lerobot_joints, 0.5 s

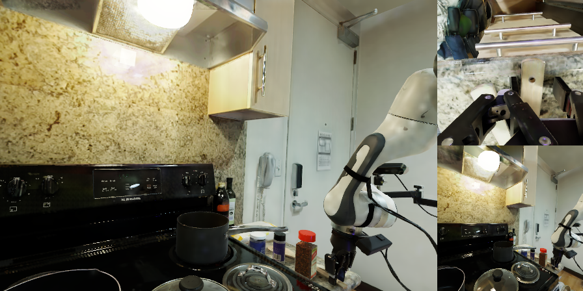R joints -30 6 -14 -151 15 163 -26, 327 -318 11, 11 -4 -99, 50 87 2, 44. Camera 344 513 418, 47 -88 1, -88 -47 5
{"j1.pos": -29.6, "j2.pos": 6.5, "j3.pos": -13.5, "j4.pos": -150.9, "j5.pos": 15.2, "j6.pos": 163.2, "j7.pos": -26.2, "grip.pos": 51}

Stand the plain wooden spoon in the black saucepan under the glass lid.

{"j1.pos": -29.6, "j2.pos": 7.4, "j3.pos": -13.1, "j4.pos": -151.3, "j5.pos": 16.3, "j6.pos": 166.2, "j7.pos": -27.0, "grip.pos": 6}
